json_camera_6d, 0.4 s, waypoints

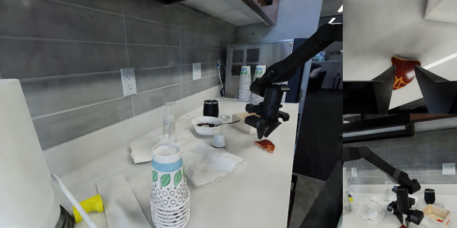R 366 86 690, -3 93 37, 89 -15 43, 33. Camera 342, -5 -95 -29
{"arm": {"position": [0.366, 0.086, 0.690], "rotation": [-0.457, -0.345, 0.820, 0.889, -0.147, 0.434], "gripper": 0.033}}

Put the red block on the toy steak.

{"arm": {"position": [0.376, 0.017, 0.753], "rotation": [-0.795, -0.182, 0.579, 0.602, -0.356, 0.715], "gripper": 0.033}}
